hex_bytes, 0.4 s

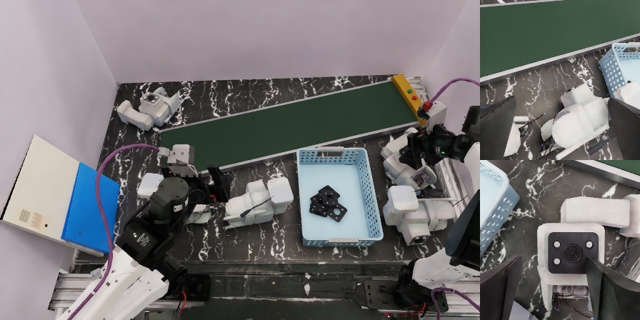R 441 830 524, -41 66 63, 85 3 53, 65. L -110 737 410, 31 28 91, 92 -31 -22, 92. Camera 968, -4 85 52, 100 5 0

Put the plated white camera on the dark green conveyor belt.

7A284C83681E84F8080A7800800800800800800000
